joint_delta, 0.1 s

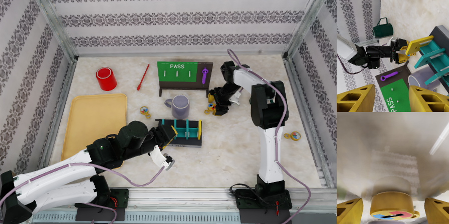R joints 11 131 98 -57 -25 89, 408 -151 13, -9 41 -91, -98 -21 0, 62. L joints -62 49 40 -18 -2 96, 161 34 231, 47 -75 -46, -14 45 -88, 34. Camera -185 17 963, 51 3 -86, 1 -100 -3

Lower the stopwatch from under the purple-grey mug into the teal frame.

R502500505497502496499 L500500500500500500499
